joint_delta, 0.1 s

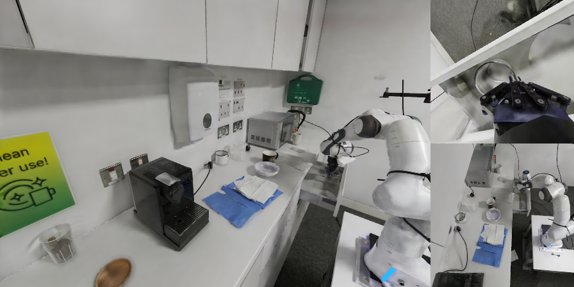R joints -64 42 -1 -96 -2 141 -37, 286 -633 -103, -2 -8 -100, 42 91 -8, 4. Camera 228 786 590, 60 -72 -36, -77 -64 -1

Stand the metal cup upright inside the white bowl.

R507443501490500442504496
